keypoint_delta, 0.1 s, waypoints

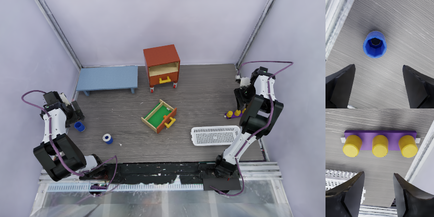R 439 828 495, -3 99 16, 98 0 19, 41. L -480 818 405, -25 88 40, 85 -1 53, 72. Camera 929, -1 86 51, 100 1 0

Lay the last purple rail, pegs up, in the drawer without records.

R500500499505500502495500502 L494499504498498506491496501
